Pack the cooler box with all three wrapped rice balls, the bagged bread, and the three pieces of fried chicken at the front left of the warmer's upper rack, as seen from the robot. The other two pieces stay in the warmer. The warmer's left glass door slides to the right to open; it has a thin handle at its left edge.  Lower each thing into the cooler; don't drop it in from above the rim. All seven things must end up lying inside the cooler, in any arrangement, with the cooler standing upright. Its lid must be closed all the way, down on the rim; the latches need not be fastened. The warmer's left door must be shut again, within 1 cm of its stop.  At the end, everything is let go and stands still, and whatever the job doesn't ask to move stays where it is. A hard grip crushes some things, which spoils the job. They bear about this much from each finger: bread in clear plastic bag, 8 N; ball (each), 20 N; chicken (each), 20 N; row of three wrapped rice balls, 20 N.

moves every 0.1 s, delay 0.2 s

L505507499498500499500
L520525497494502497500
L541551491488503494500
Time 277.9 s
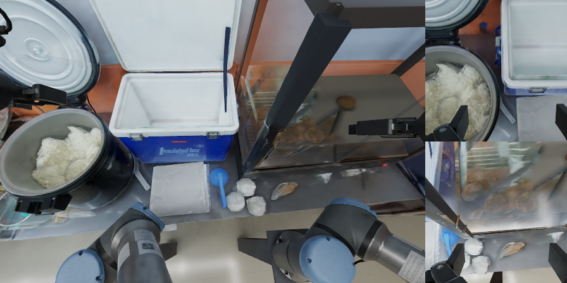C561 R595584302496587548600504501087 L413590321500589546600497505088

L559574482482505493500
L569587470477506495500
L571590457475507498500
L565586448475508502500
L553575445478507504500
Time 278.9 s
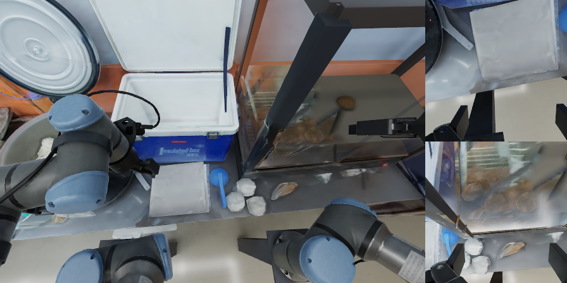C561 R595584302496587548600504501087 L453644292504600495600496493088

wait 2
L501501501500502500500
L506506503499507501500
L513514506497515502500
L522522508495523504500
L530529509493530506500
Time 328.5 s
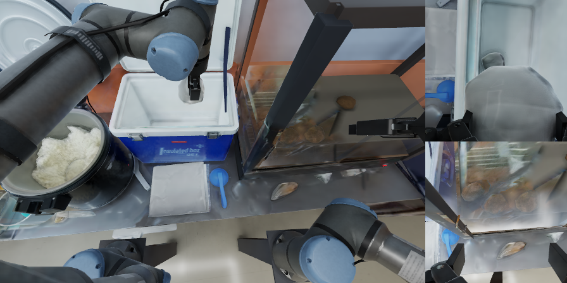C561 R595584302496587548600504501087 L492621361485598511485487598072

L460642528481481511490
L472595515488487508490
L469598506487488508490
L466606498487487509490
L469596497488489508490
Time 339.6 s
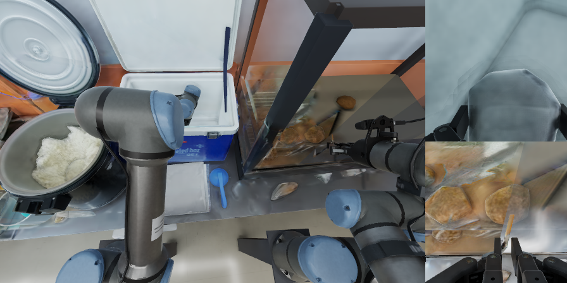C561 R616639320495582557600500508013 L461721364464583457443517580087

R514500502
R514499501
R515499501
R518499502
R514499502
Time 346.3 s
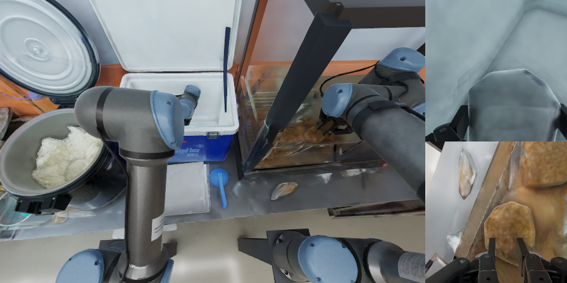C561 R618648341494600498449499586024 L461721364464583457443517580087

hold
hold
hold
R499502500500500500540
R499506499500500500540
R498509498500500500540
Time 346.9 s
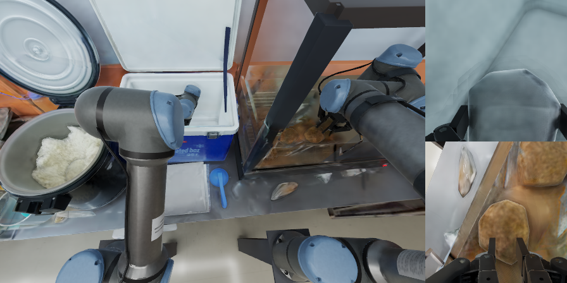C561 R617647342494600497449499586025 L461721364464583457443517580087

R498510498500500500540
R498512498500500500531
R498514498500500500519
R499516498499500500505
R499515499
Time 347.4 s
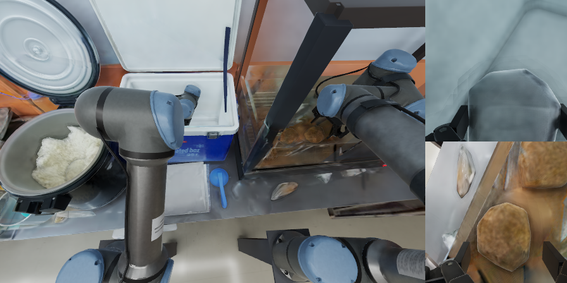C561 R617652341494600498449499586082 L461721364464583457443517580087

R500511499
R499510499
R499510499
R499510499
R500507499
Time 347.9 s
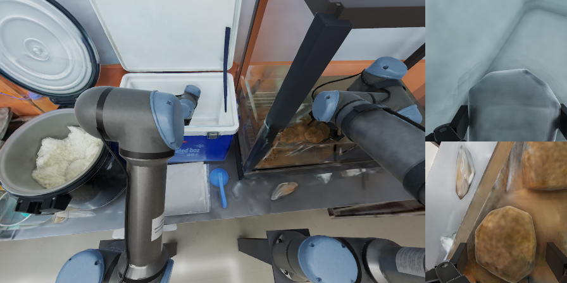C561 R616657341494600497449500586083 L461721364464583457443517580087

R500504499500500500474
R500503499500500500474
R500501499500500500476
R500501499500500500493
R500501499500500500495
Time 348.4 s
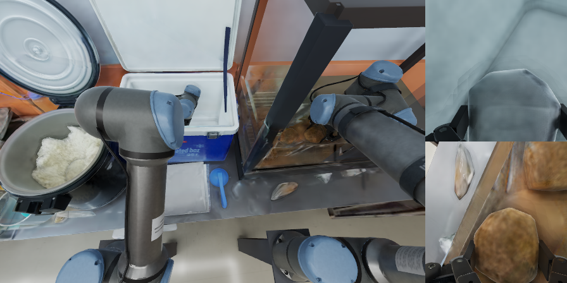C561 R616658341494600497449499586061 L461721364464583457443517580087

R500501499500500500495
R500501499500500500495
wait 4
R500498500
R500496500
R500490500
R500486501
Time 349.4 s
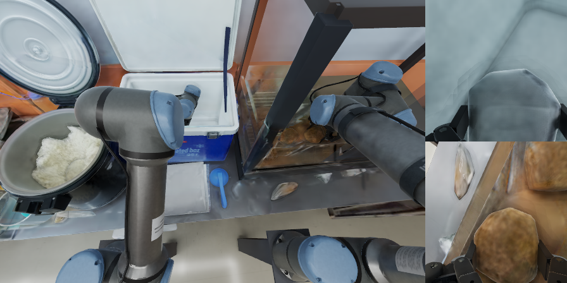C561 R616658341494600497449500586061 L461721364464583457443517580087

R500482502
R500482502
R500482502
R500489501
R500495501
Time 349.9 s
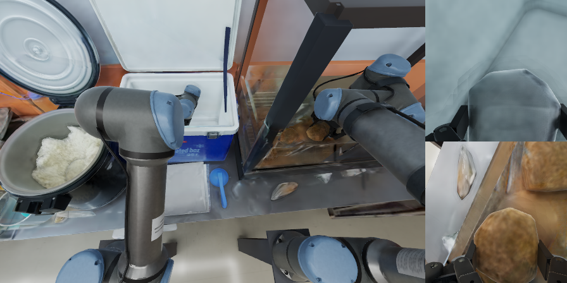C561 R616652341494600497449500586061 L461721364464583457443517580087

hold
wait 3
R500498496500501500490
R501495481500504499490
R503493459500509499490
R505494438500513498490
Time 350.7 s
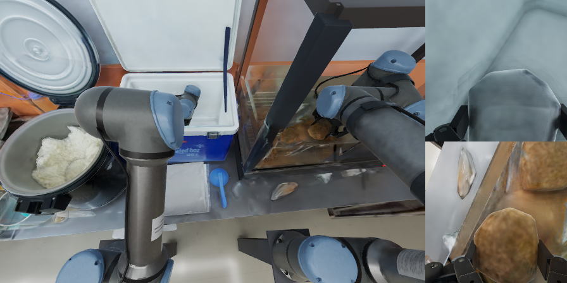C561 R616650339494600497450499586061 L461721364464583457443517580087

R506498424500517497490
R506505414500519496490
R506513410500520496490
R506522412500520497490
R506529419500520497490
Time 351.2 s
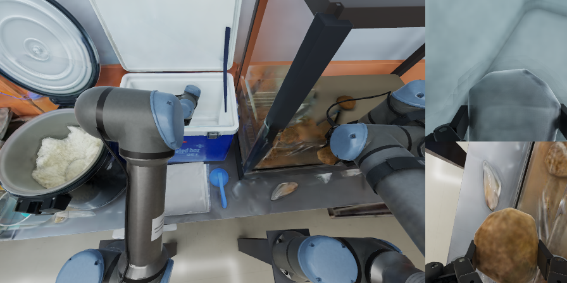C561 R618650305498600499473501596061 L461721364464583457443517580087

R506533429500519497490
R505533442501516497490
R504529457501512498490
R503520474500508499490
R502510489500504499490
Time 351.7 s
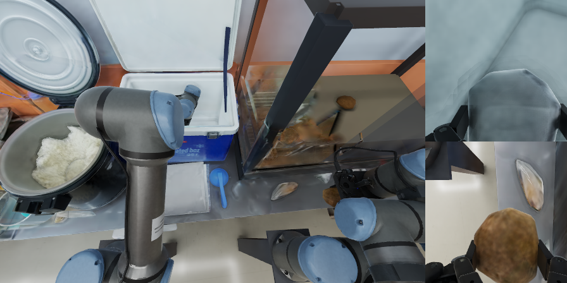C561 R620664275502600500500500600061 L461721364464583457443517580087

R501503497
hold
hold
hold
hold
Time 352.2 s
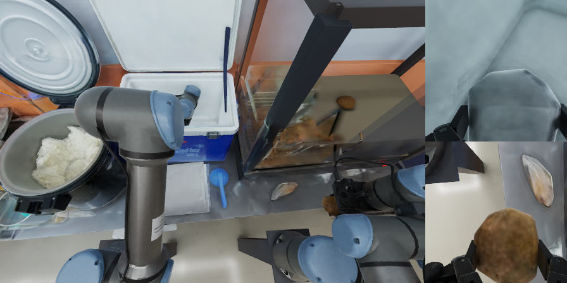C561 R620666272503600500504500600061 L461721364464583457443517580087

hold
R498501502499503501490
R496503504499507501490
R493504507500512502490
R491504509501515501490
R489506510500518502490
R488507510499521502490
R487508510499523503490
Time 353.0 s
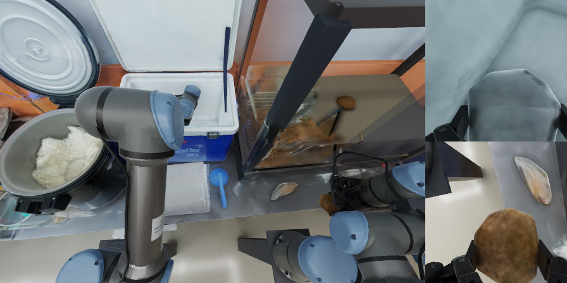C561 R617668275501600499521500598061 L461721364464583457443517580087

R486508511499524502490
R485508511499523502490
R485508510499523502490
R485508509498523502490
R485508508498522502490
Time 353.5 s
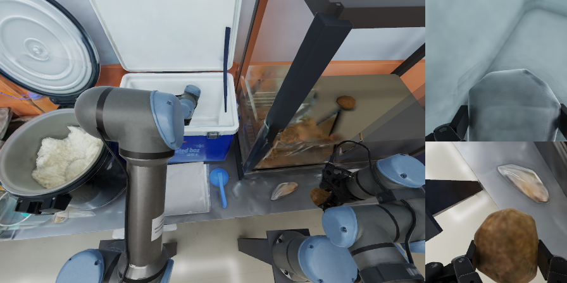C561 R611671280497600498555503584061 L461721364464583457443517580087

R486508507498520502490
R488506506499518502490
R490505505498515501490
R492504503498511501490
R495503502499506501490
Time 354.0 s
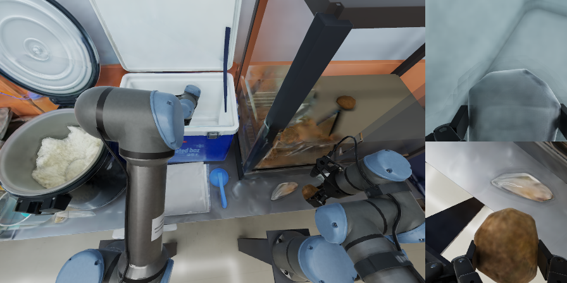C561 R606674283494600497577507563061 L461721364464583457443517580087

R498501501500503501490
hold
hold
hold
hold
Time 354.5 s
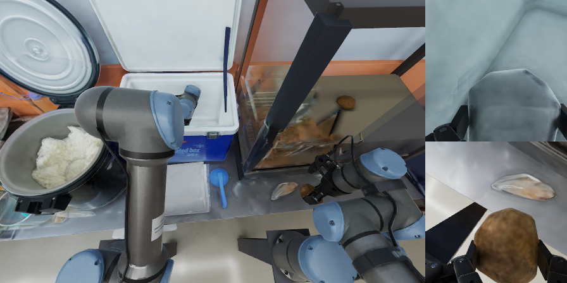C561 R605675284493600497581508558061 L461721364464583457443517580087

R499500500
R497501501500504500490
R495503502499508500490
R492504503498512501490
R490506504498515501490
R488506504497518501490
R486507504497520501490
R485508504496522501490
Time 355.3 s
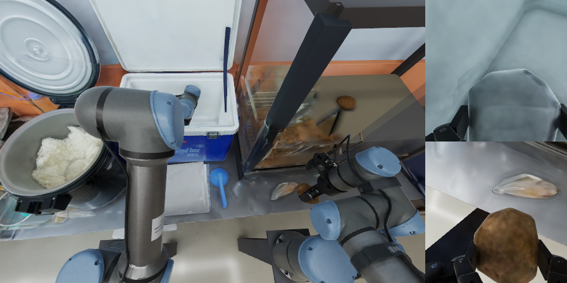C561 R601677285491600496590510542061 L461721364464583457443517580087

R484508504497523501490
R484509503496524500490
R484508503496523501490
R484508502495523500490
R485507502495521501490
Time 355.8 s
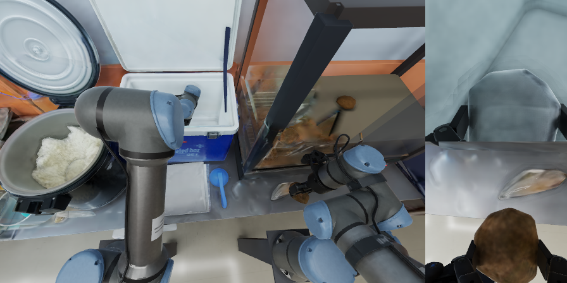C561 R594680287488599494599513507061 L461721364464583457443517580087

R486507501495520500490
R488506501496517500490
R490505500497515500490
R493504500498511500490
R496503500498507500490
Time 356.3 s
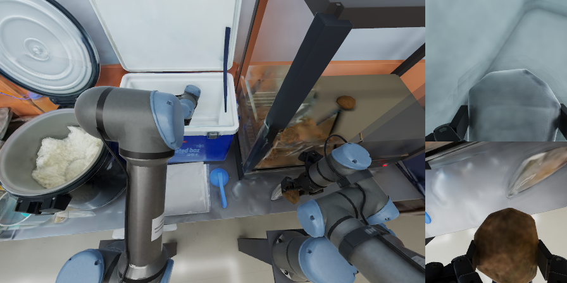C561 R588683288485598491596513476061 L461721364464583457443517580087

R498501500
hold
hold
hold
hold
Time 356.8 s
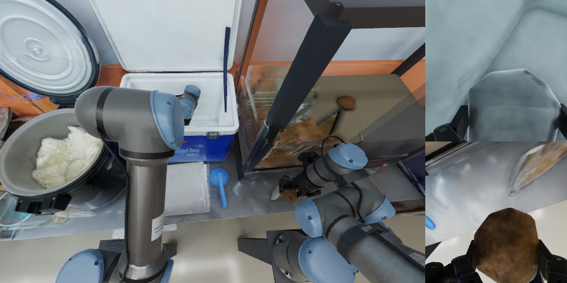C561 R587684288484598490595512470061 L461721364464583457443517580087

R499500500
R497501500500503500490
R495502500499507500490
R492504499497512500490
R490506498496515499490
R488507498495518499490
R487507498494520499490
R487507497494522499490
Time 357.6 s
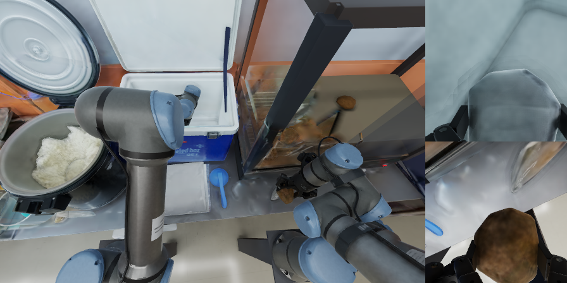C561 R583685288483598490588510453061 L461721364464583457443517580087

R486508496493523498490
R486508496493523498490
R485508496493523498490
R486508495493522498490
R487507495493521498490
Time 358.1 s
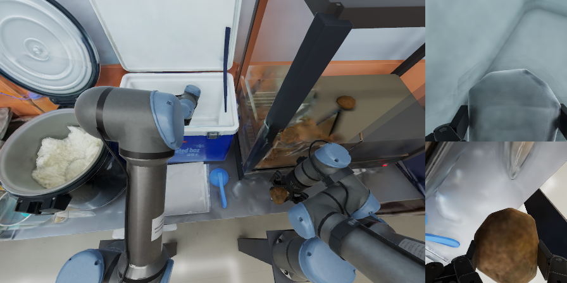C561 R577688287481597486566502425061 L461721364464583457443517580087

R489507495493519498490
R490506495495517498490
R492505495496514498490
R494503496497511498490
R497502498497507499490
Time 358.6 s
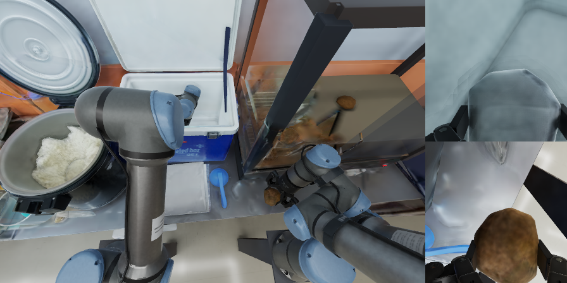C561 R572691285479596483542493409061 L461721364464583457443517580087

R499502499498503499490
hold
hold
hold
hold
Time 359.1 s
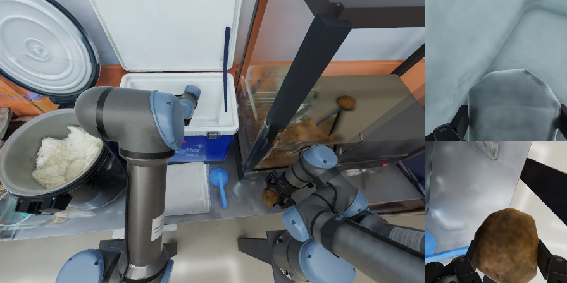C561 R571692284479596482536490407061 L461721364464583457443517580087

R500500500
R498501499499503500490
R496502498498507499490
R493503496496512499490
R491504494495515498490
R490505493494517497490
R489506493493519496490
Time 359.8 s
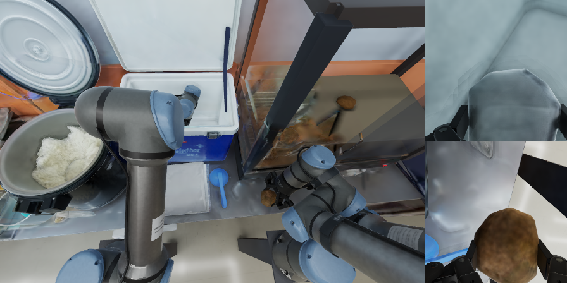C561 R569692283478596481524486404061 L461721364464583457443517580087

R489506492492521496490
R488506491492522496490
R488506490492522495490
R488506490492522495490
R489506490491522495490
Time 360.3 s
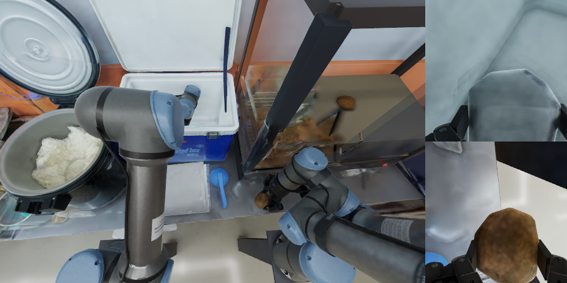C561 R563695280477595477492475404061 L461721364464583457443517580087

R490505490492521495490
R492504491492519495490
R493504492494516495490
R494503493494513496490
R495503494496510497490
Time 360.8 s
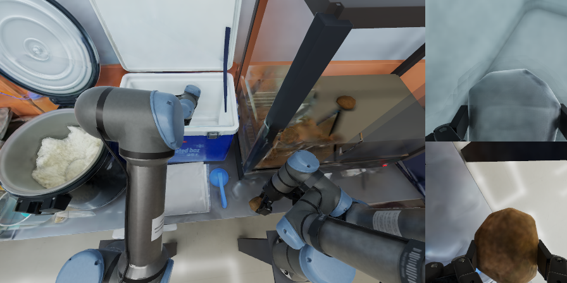C561 R559697277477593473460465415061 L461721364464583457443517580087

R497501496497506498490
R499501498499503499490
hold
hold
hold
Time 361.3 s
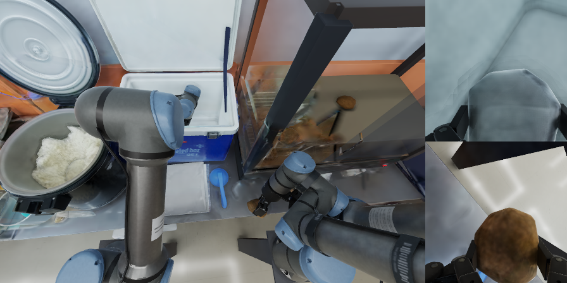C561 R558698275477593471451463421061 L461721364464583457443517580087

hold
R500503499501497499490
R499511499503490495490
R497521498506480491490
R496530499509471487490
R494532501512466486490
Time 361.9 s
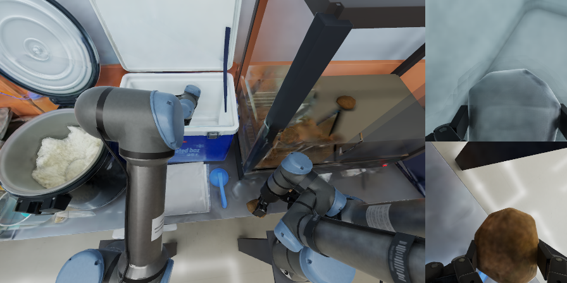C561 R557701275485595472458468415061 L461721364464583457443517580087

R492531503514464486490
R490526505514466488490
R490520505512472490490
R493512504508481494490
R497505502503491497490
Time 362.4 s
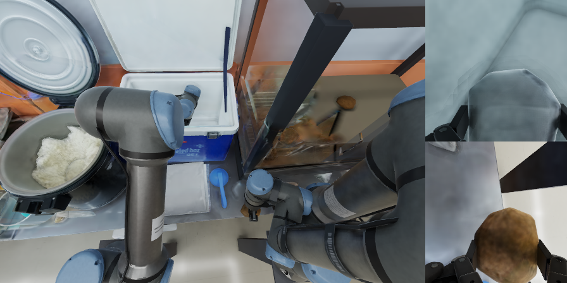C561 R554714276515599492503491400061 L461721364464583457443517580087

hold
hold
hold
hold
R498503502501499500490
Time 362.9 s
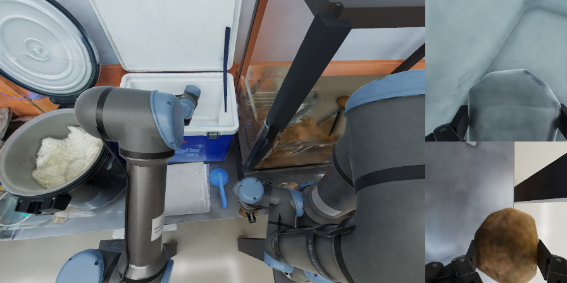C561 R553715277518598495511493401061 L461721364464583457443517580087

R495511507502496500490
R494522514504491500490
R495531518504488499490
R499534519505487498490
R501532516504489498490
R503522511503492498490
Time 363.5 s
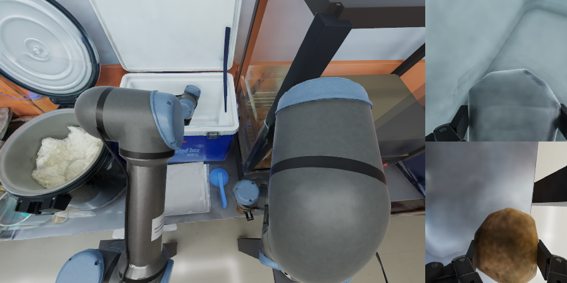C561 R551724282518598503523498403061 L461721364464583457443517580087

R502511505501496499490
R501503502
hold
hold
hold
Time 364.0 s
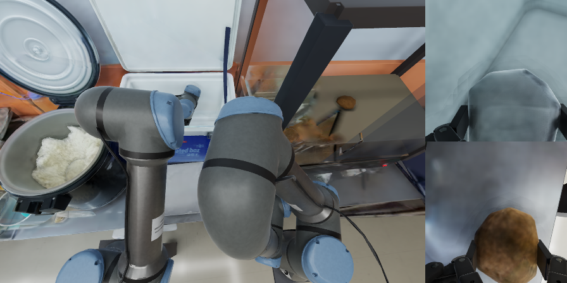C561 R551730285519598506530500405061 L461721364464583457443517580087

hold
R500505500
R500509500
R500510500
R500508500
R500506500
R500504500
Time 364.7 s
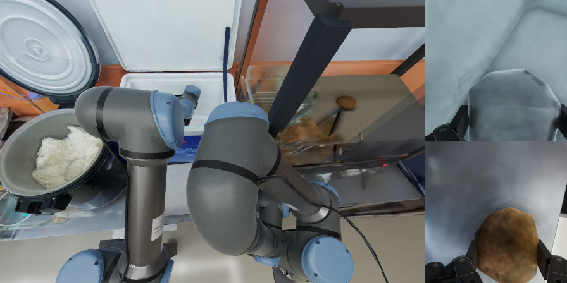C561 R551733285520598506530500405061 L461721364464583457443517580087

R500502500500500500522
R500501500500500500522
R500500500500500500522
R500500500500500500510
hold
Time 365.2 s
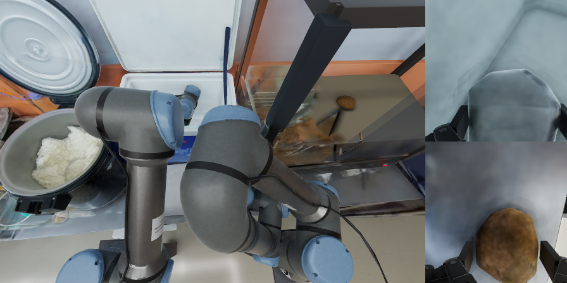C561 R551734285520598506530500405083 L461721364464583457443517580087

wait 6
R499495500
R499490500
R498485500
R499484499
R498485499
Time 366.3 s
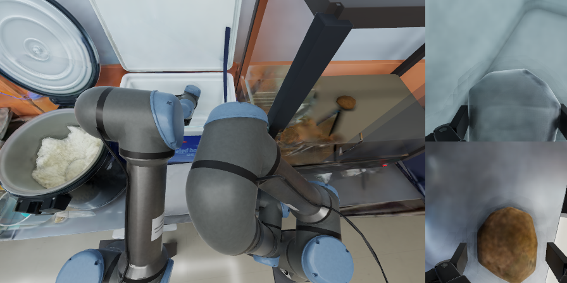C561 R551731285520598506530500405083 L461721364464583457443517580087

R499485499
R498484499
R499483499
R498487499
R500493500
